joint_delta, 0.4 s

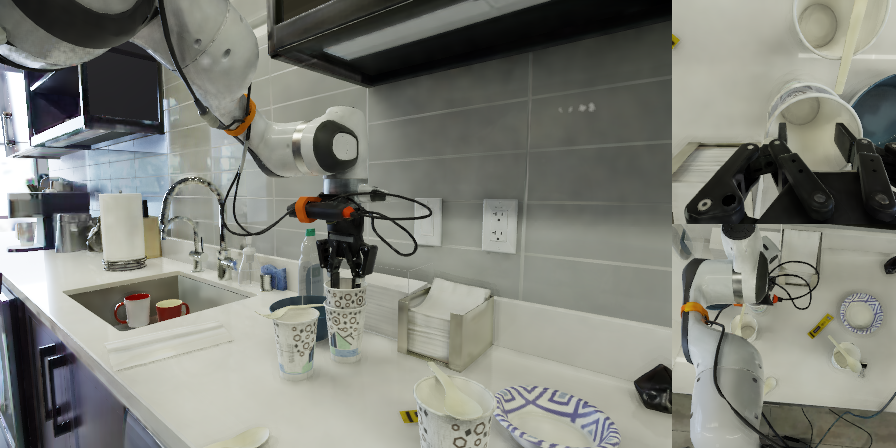R joints 0 22 5 -95 -2 117 6, 661 56 143, 0 0 -100, -1 100 0, 52. Camera 106 -423 345, 74 67 -10, 67 -74 -1

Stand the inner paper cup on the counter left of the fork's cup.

R501467503569505399500499
